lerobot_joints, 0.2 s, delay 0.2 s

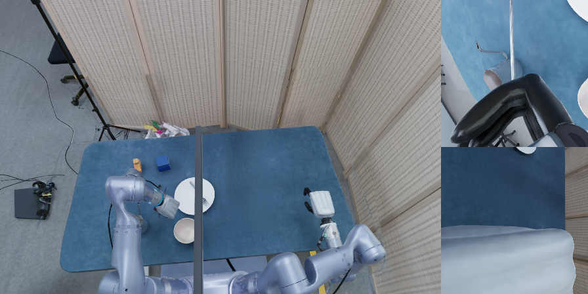R joints 15 -66 -16 -91 -77 105 -1, 333 -406 233, 46 47 -75, 83 8 56, 25, tips -13 100 106, -31 124 131, -29 79 78, -42 81 65, -57 77 56. L joints -105 -72 51 -80 124 53 -16, 346 224 137, 1 61 -79, -30 -75 -59, 2, tips 9 97 103, 29 106 138, 31 72 91, 42 74 73, 59 72 66. Camera -94 -32 1301, 55 -2 -83, -6 -100 -1
{"right_j1.pos": 15.4, "right_j2.pos": -65.6, "right_j3.pos": -15.9, "right_j4.pos": -90.8, "right_j5.pos": -77.5, "right_j6.pos": 105.1, "right_j7.pos": -1.3, "right_grip.pos": 25, "right_thumb_x.pos": -13.3, "right_thumb_y.pos": 100.1, "right_thumb_z.pos": 106.2, "right_index_x.pos": -31.1, "right_index_y.pos": 123.6, "right_index_z.pos": 131.1, "right_middle_x.pos": -29.1, "right_middle_y.pos": 78.7, "right_middle_z.pos": 77.9, "right_ring_x.pos": -42.4, "right_ring_y.pos": 81.2, "right_ring_z.pos": 65.2, "right_little_x.pos": -56.7, "right_little_y.pos": 76.9, "right_little_z.pos": 56.4, "left_j1.pos": -105.0, "left_j2.pos": -72.5, "left_j3.pos": 50.9, "left_j4.pos": -79.9, "left_j5.pos": 123.8, "left_j6.pos": 53.4, "left_j7.pos": -16.2, "left_grip.pos": 2, "left_thumb_x.pos": 8.6, "left_thumb_y.pos": 96.8, "left_thumb_z.pos": 102.6, "left_index_x.pos": 29.1, "left_index_y.pos": 106.4, "left_index_z.pos": 137.9, "left_middle_x.pos": 31.2, "left_middle_y.pos": 71.9, "left_middle_z.pos": 91.0, "left_ring_x.pos": 42.0, "left_ring_y.pos": 73.7, "left_ring_z.pos": 72.6, "left_little_x.pos": 58.9, "left_little_y.pos": 72.4, "left_little_z.pos": 65.5}

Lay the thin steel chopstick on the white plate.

{"right_j1.pos": 15.4, "right_j2.pos": -65.6, "right_j3.pos": -15.9, "right_j4.pos": -90.8, "right_j5.pos": -77.5, "right_j6.pos": 105.1, "right_j7.pos": -1.3, "right_grip.pos": 30, "right_thumb_x.pos": -13.2, "right_thumb_y.pos": 100.3, "right_thumb_z.pos": 105.7, "right_index_x.pos": -31.0, "right_index_y.pos": 122.9, "right_index_z.pos": 130.9, "right_middle_x.pos": -29.1, "right_middle_y.pos": 78.7, "right_middle_z.pos": 77.9, "right_ring_x.pos": -42.4, "right_ring_y.pos": 81.2, "right_ring_z.pos": 65.2, "right_little_x.pos": -56.7, "right_little_y.pos": 76.9, "right_little_z.pos": 56.4, "left_j1.pos": -98.8, "left_j2.pos": -72.9, "left_j3.pos": 43.0, "left_j4.pos": -80.8, "left_j5.pos": 113.8, "left_j6.pos": 47.9, "left_j7.pos": -10.1, "left_grip.pos": 0, "left_thumb_x.pos": 8.7, "left_thumb_y.pos": 96.7, "left_thumb_z.pos": 102.9, "left_index_x.pos": 29.1, "left_index_y.pos": 106.4, "left_index_z.pos": 137.9, "left_middle_x.pos": 31.2, "left_middle_y.pos": 71.9, "left_middle_z.pos": 91.0, "left_ring_x.pos": 42.0, "left_ring_y.pos": 73.7, "left_ring_z.pos": 72.6, "left_little_x.pos": 58.9, "left_little_y.pos": 72.4, "left_little_z.pos": 65.5}
